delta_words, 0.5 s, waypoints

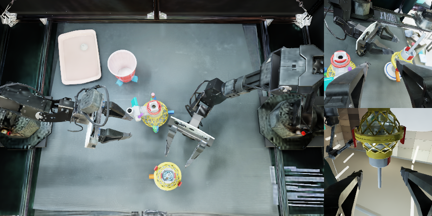R 51 796 66, -46 0 -89, 89 1 -46, 59. L -88 709 144, 93 36 -11, -1 -29 -96, 40. Camera 934, 1 96 27, 100 -1 0

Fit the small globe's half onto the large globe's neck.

R tipaway 0 open 1 L left 55 down 69 away 55 tipaway 15 ccw 14 tipleft 1
